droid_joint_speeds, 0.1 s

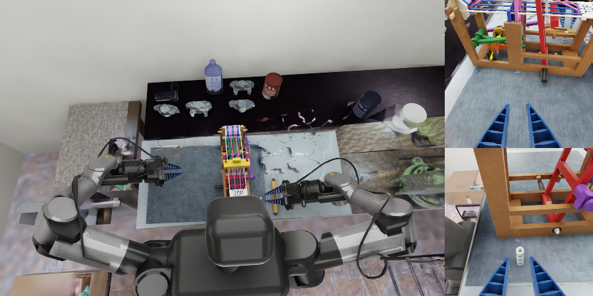R joints -66 -102 104 -114 4 -47 -43, 230 -191 54, 2 87 -50, 100 -3 0, 23. L joints 49 130 24 -107 19 -51 36, 345 178 151, 15 -85 -50, -99 -17 0, 19. Camera 21 -1 1133, 39 -1 -92, -6 -100 -2

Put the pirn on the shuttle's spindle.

[-0.01, 0.18, 0.00, -0.03, 0.06, 0.18, 0.04, 0.76, 0.00, 0.00, 0.00, 0.00, 0.00, 0.00, 0.00, 0.81]
